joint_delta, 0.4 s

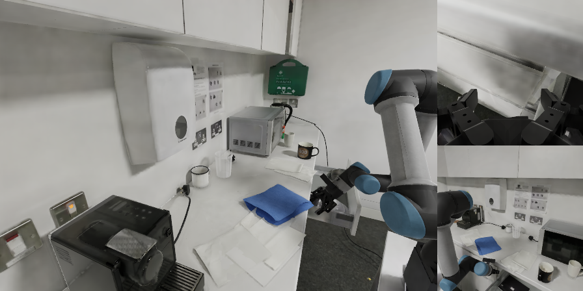R joints -256 -48 133 -166 -49 -104, 382 -297 -98, 60 29 -74, 42 -91 -1, 85. Camera 412 699 576, 41 -84 -35, -90 -44 -2

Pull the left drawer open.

R505500499495500508500
